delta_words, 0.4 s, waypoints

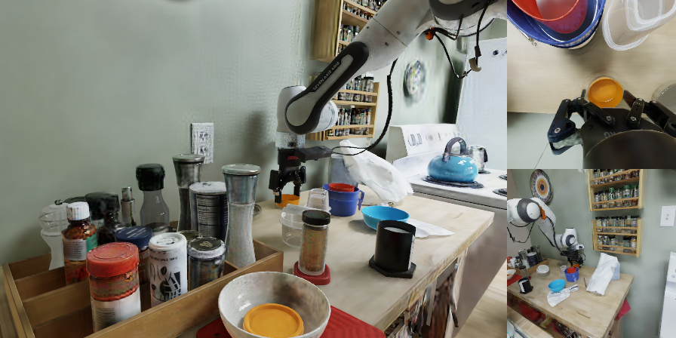R 116 274 931, 1 100 0, -72 0 -69, 88. Camera 292, 1 19 98, 100 -3 0

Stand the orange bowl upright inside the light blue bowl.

R away 1 tipaway 0 close 40
